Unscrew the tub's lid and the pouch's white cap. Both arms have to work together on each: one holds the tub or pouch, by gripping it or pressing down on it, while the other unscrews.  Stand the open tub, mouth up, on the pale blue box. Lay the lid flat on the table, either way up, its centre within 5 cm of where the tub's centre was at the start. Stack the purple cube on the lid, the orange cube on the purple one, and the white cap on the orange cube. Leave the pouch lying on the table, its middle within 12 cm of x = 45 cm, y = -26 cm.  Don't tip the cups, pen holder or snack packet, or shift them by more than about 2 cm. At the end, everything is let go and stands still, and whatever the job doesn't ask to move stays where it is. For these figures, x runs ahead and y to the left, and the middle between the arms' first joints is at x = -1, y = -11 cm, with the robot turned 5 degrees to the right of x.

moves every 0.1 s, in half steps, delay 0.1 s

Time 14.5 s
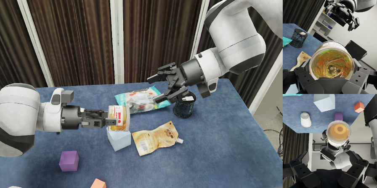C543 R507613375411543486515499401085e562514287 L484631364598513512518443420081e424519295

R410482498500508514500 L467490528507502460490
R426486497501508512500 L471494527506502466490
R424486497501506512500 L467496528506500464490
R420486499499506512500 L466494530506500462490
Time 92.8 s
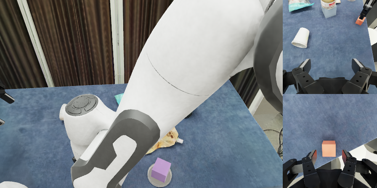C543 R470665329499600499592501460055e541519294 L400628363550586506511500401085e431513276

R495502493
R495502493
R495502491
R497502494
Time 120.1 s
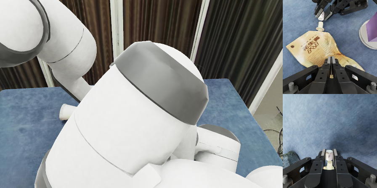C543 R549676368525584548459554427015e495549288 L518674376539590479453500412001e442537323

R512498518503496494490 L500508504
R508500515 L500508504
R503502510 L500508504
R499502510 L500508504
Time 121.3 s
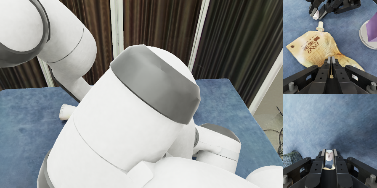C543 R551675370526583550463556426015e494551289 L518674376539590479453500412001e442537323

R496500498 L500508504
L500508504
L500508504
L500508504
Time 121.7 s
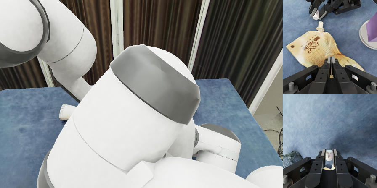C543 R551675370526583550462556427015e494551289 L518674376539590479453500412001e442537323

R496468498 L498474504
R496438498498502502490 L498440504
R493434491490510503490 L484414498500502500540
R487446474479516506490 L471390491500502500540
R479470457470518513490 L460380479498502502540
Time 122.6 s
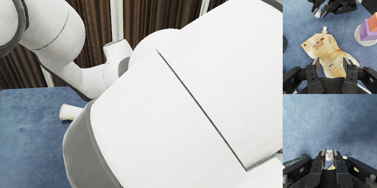C543 R550664371535585539451552430015e514529282 L513657380539590480452502412056e439529313

R474496463462520518490 L430390444498498502524
R474498465462520518490 L430396444498498502512
R474498463462520518490 L426404445
R474496463461522520490 L422410445
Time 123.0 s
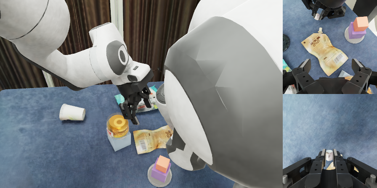C543 R548663368535591524440541431015e532519284 L505644377539590480452501413085e439521301

R476494465462520518490 L424418445
R476494463461520520490 L418428446
R476494463461522520490 L411434447
R478494465464522518490 L413440450
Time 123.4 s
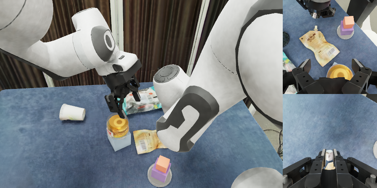C543 R546661366534594507430530435015e545516286 L494634375538590479451501413085e440517290

R478494467464522518490e639504552 L411446451
R476496465461522520490 L409452451
R476498465461524520490 L411456451
R476500465461524520490 L409458451
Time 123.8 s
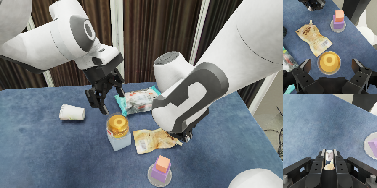C543 R545657364531595492422520441015e556515290 L480629374537591479451500413085e441515282

R478500465463526520490 L409460451
R478500467464526518490 L409462453
R481504472470520515490 L437468454
R483504472470520515490 L437470454
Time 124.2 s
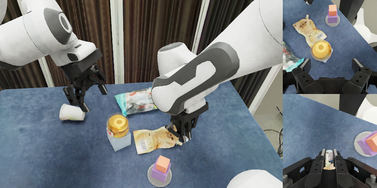C543 R543655362524594477414510450015e566517295 L466625373539590480452501412085e441514278

R481504470468520514490 L433468454
R482502468466524516490 L419466452
R485506474472518515490 L435470454
R483504474466522516490 L459474457
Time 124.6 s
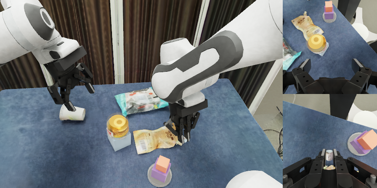C543 R541654360518592466409503458015e571519299 L456623372540590480453501412085e440513276

R481500470460528515490 L486478460
R478496465454534517490 L503482460
R474496467452538519490 L504484466
R474498467451538521490 L501486476
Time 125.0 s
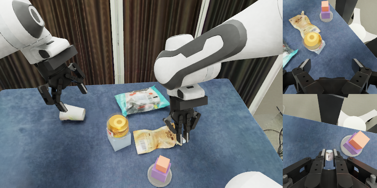C543 R539651357510587452404495471015e576522303 L452621369540589479453500412085e440513275

R476500467449538520490 L499490488
R476500467449538520490 L500494496
R475500469450538518490e559560561
R475500469450538518490e550556556 L499502506
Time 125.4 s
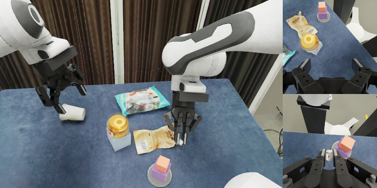C543 R535648354493577436401485493015e583526309 L452620366538590479452500412085e443513270

R477500469450538518490 L501502508
R479500469452536517490 L501502508
R479500471452536517490 L503502506
R481500472450538516490e535548542 L505502507
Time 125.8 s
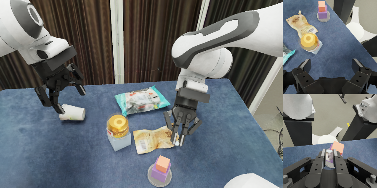C543 R532646351475563426403480516015e587531313 L452619366538590479452500412085e443513270

R481500472450538518490e529546542 L505502507
R483502472450536518490 L505502507
R483502472452534517490 L505502507
R481502472452536517490 L503502506
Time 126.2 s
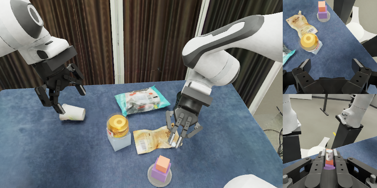C543 R529644348456546423410480539015e590534316 L452620366537590479452500412085e443513270

R481502470452536517490e525540531 L503502506
R482504468452536519490e521536529 L503502508
R484504464452536519490 L503500508
R484504462452536517490 L503498508
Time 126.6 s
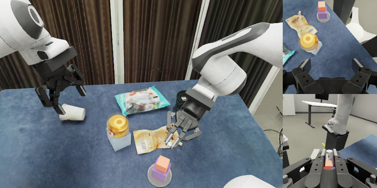C543 R526642347439528426421485559015e592537318 L452620366538590479452499412085e443513271

R482504462452536517490e518528520 L503498506
R484512462454534517490e517532524 L502498502
R488522464458530515490
R492534469468520512490
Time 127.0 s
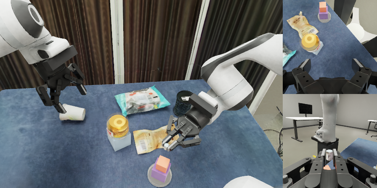C543 R523642345425512435434494575015e593538319 L452620367539590479452500412085e442513272

R493538473479510512490
R494540479485504510490
R494538483489502509490
R496538485489502509490e506540535
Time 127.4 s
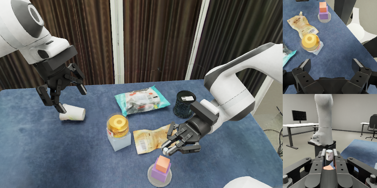C543 R522645343421506439439499579015e595541321 L452620367539590479452500412085e442513272

R497538488491502509490e504538533
R499538488493502509490
R499534488493500509490
R499528488495500509490
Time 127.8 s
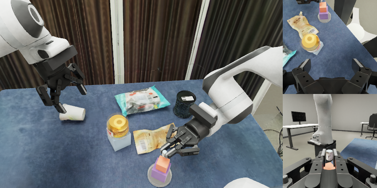C543 R522648343420505440440501580015e594542323 L452620367539590479452500412085e442513272

R499524488495502509490
R500522486495502509490
R502522486495502509490
R500520486495500509490
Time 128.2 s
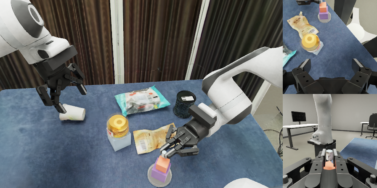C543 R522649343420505440440501580015e594543324 L452620367539590479452500412085e442513272

R500518486495500509490
R499512490497500510490
R500506496497500506490
hold
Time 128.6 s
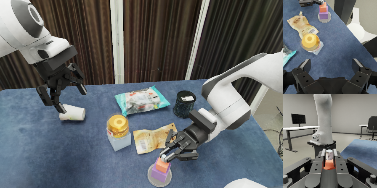C543 R522652341420501440440501580015e596546326 L452620367539590479452500412085e442513272

R504494502
R504490502
R504492498
R502494496
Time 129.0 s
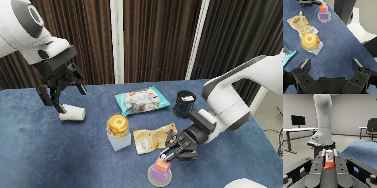C543 R522652342419499441441500581015e596548327 L452620367539590479452500412085e442513272

R501496494
R501496494
R501496494
R501496494
R503504494
R503514492
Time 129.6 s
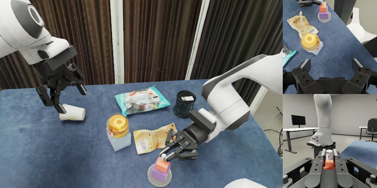C543 R522651342420499440440500580015e596548326 L452620366539590479452500412085e442513271

R501516490
R501518490
R503518492
R503518494
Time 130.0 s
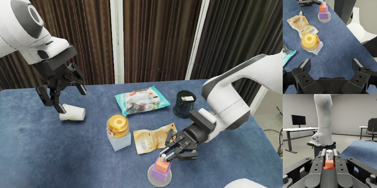C543 R522651342420499440440500580015e596547326 L452620366539590479452500412085e442513271

R503518494
R503518494
R503516494500498498527
R503512494500498500527
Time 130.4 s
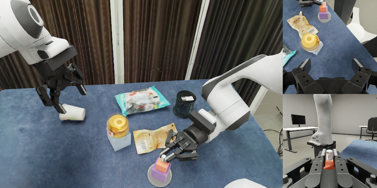C543 R522652341420500440440500580015e596547326 L452620366539590479452500412085e442513271

R500508498500498502527
R500506500500500502517
R498504502
R498504502
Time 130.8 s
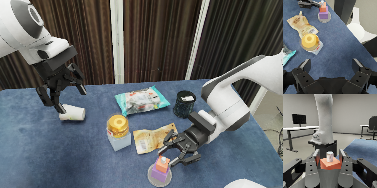C543 R522653341420501440440501580042e596548327 L452620366539590479452500412085e442513271

hold
hold
R502500504
R502500504
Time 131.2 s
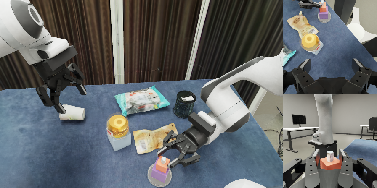C543 R522654340420500440440501580042e596548327 L452620366539590479452500412085e442513271

R503498506
R504498504
R516482514
R528464521
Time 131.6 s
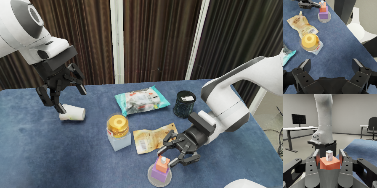C543 R522654341420501440440500580042e596548327 L452620366539590479452500412085e442513271

R548438534500500502540
R565416544498500500540
R581396552498500496540
R588384557499500494528
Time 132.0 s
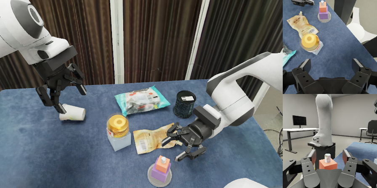C543 R527648346420498440440498580063e597548326 L452620366539590479452500412085e442513271

R564408538499500492515
R538438519499498492500
R512466499499498492500
R497480488497496494500
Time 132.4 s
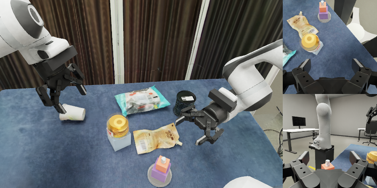C543 R537637354419499441441498581085e598543321 L452620366539590479452500412085e442513271

R493484487496496496500
R493484487496498496500
R493486487
R495488489
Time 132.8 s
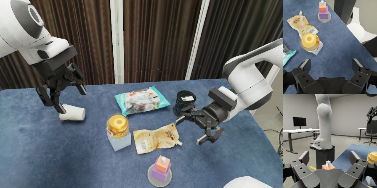C543 R537636353420499440440499580085e598543321 L452620366539590479452500412085e442513271

R499490494
R500492498
R500496500
hold
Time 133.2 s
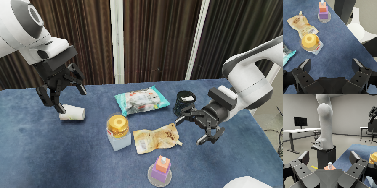C543 R537635352420501439439500580085e597541320 L452620366539590479452500412085e442513271

hold
R500504504
R499504506
R499504506
R499504506
R499504506
R499504506
R499502506
R498502504
R498502504
R498502504
R498502504
R498500504
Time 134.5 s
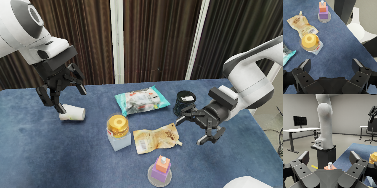C543 R537635352420501440440501580085e596540319 L452620366539590479452500412085e442513271

hold
hold
hold
hold
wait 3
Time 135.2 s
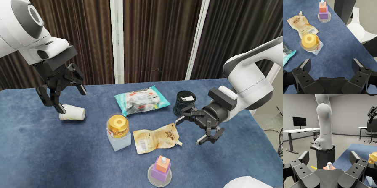C543 R537635352420500440440500580085e597541320 L452620366539590479452500412085e442513271

hold
hold
hold
hold
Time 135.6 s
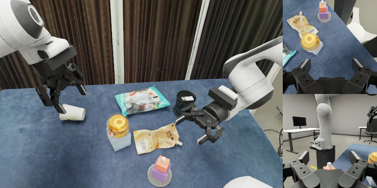C543 R537635352420500440440500580085e597541320 L452620366539590479452500412085e442513271

hold
hold
hold
hold
